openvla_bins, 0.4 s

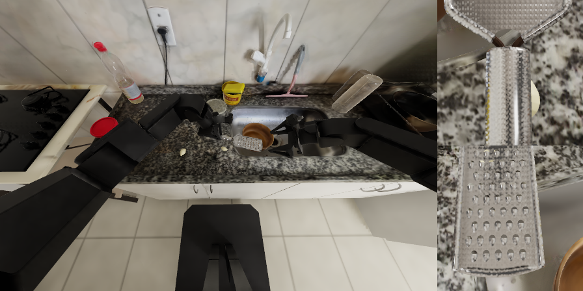R 211 -17 476, -74 14 66, 26 -84 47, 85. L 2 -39 523, 49 52 70, -22 85 -48, 20. Base. Camera 520, 0 -50 -87

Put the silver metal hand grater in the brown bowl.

127 132 128 126 128 127 218 134 127 129 127 130 137 0 128 128 128
